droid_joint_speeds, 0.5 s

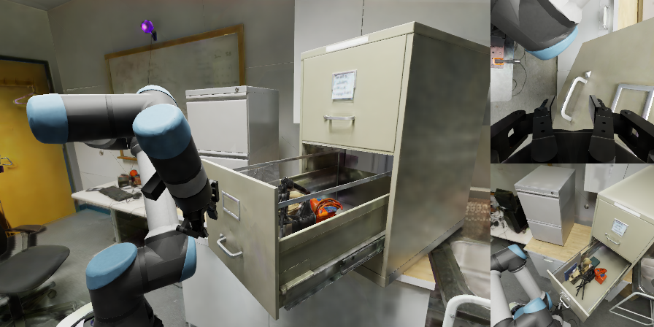R joints -300 -125 117 -54 -71 -223, 125 -215 320, 51 22 -83, 84 7 54, 40. Camera -249 -574 580, 81 54 -23, 54 -84 -4

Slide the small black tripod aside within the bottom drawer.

[0.75, 0.14, -0.64, -0.10, -0.38, -0.18, 0.35]
